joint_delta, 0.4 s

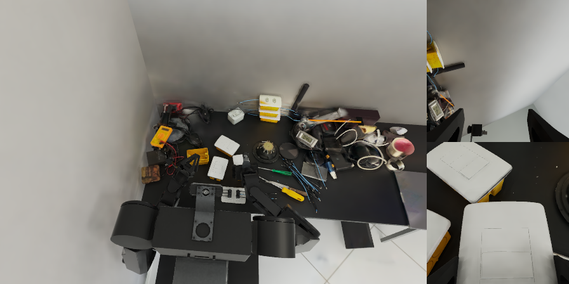R joints -14 30 48 -111 -25 -39 48, 422 -144 75, 75 15 -64, 20 -98 0, 79. L joints -7 -10 -16 105 95 -20 -15, 379 76 213, 75 -52 41, -43 11 90, 56. Camera -173 -35 1221, 53 3 -85, 7 -100 1

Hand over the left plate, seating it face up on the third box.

R509500500506497503487486 L500500500500500500500501
